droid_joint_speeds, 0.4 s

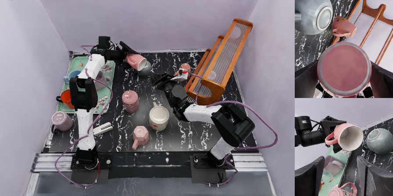R joints 42 93 41 60 23 44, 382 -20 229, 94 32 13, 31 -63 -71, 57. L joints -6 133 118 -32 45 -64, 537 103 173, 42 -76 -50, 39 -35 85, 78. Camera -179 20 953, 50 1 -86, 0 -100 -1

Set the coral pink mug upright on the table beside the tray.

[-0.08, 0.17, 0.10, 0.09, -0.12, -0.14, 0.35, 0.02, -0.03, -0.09, -0.16, 0.20, -0.13, 0.58]
